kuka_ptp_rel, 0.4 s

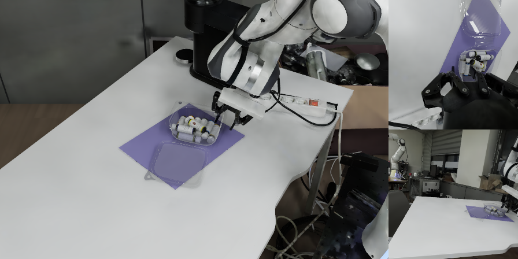R joints -5 30 -13 -125 64 162 0, 555 -201 78, 33 8 -94, 92 21 34, 50. Camera 112 762 962, 38 -66 -65, -87 -50 0

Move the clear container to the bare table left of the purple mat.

PTP_REL {A1 -0.50, A2 2.26, A3 0.84, A4 1.75, A5 1.49, A6 0.45, A7 -1.21}
GRIP(50.1)
